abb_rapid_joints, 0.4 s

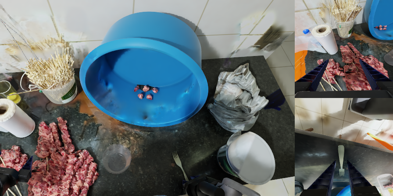R joints 23 -77 20 -138 -29 51 131, 193 -307 23, 23 6 -97, -25 97 0, 37. L joints 25 36 27 -142 55 59 98, 343 331 196, 80 -19 -58, -25 -97 -2, 103. Camera 152 -9 959, 43 -17 -89, -15 -98 12
T_ROB_R: MoveAbsJ [22.8,-76.6,20.3,-138.2,-28.7,51.4,130.7], vmax, fine, tool0;
T_ROB_R: g_MoveTo 36.6;
T_ROB_L: MoveAbsJ [24.9,35.6,27.5,-141.6,55.3,58.5,97.6], vmax, fine, tool0;
T_ROB_L: g_MoveTo 103.4;

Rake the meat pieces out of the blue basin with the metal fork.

T_ROB_R: MoveAbsJ [23.2,-75.5,21.3,-136.9,-27.7,50.6,130.1], vmax, fine, tool0;
T_ROB_R: g_MoveTo 0.0;
